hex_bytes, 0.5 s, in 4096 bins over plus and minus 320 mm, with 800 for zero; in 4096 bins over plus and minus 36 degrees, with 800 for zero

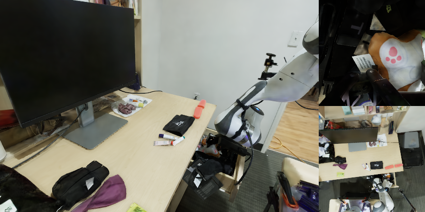R 324 624 721, -30 91 29, -93 -35 14, 54. Camera 468, 2 46 89, 100 -5 0

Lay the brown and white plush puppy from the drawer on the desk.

8417D55A0800800800D6E
